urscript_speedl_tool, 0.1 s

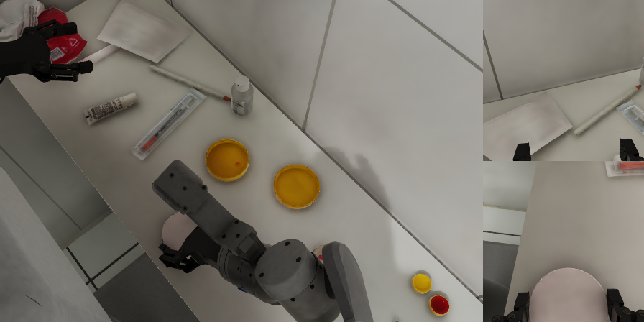R -82 665 205, -55 71 44, 63 0 78, 63. L -250 596 473, 88 26 41, 42 0 -91, 72. Camera 699, 0 90 43, 100 0 0

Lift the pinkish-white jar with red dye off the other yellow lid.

speedl(in_tool([0.074, -0.004, -0.072, 0.00, 0.00, 0.00]), a=5) # right
rq_move(59) # right
speedl(in_tool([0.000, 0.000, 0.000, 0.00, 0.00, 0.00]), a=5) # left
rq_move(0) # left
